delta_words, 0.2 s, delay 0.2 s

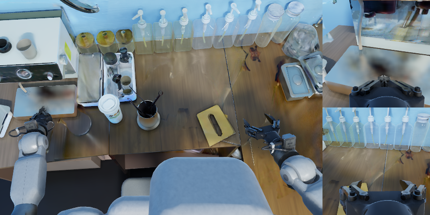R 354 1092 388, -20 58 79, 97 1 24, 89. L -569 1256 499, -24 57 79, 96 0 29, 0. Camera 1312, -1 93 37, 100 1 0

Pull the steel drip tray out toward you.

L right 3 down 3 near 39 tipnear 1
